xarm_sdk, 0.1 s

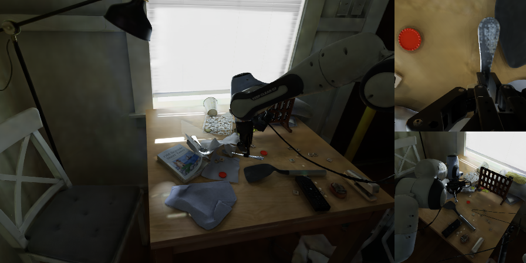R 673 -129 45, -20 -6 -98, -24 97 -1, 12. Camera 282 607 646, 58 -62 -53, -72 -70 3
arm.set_servo_cartesian([672.8, -129.0, 45.2, -179.6, -12.3, -166.0])
arm.set_gripper_position(118)

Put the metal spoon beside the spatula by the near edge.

arm.set_servo_cartesian([637.4, -133.1, 62.0, -180.0, -10.7, -165.0])
arm.set_gripper_position(0)
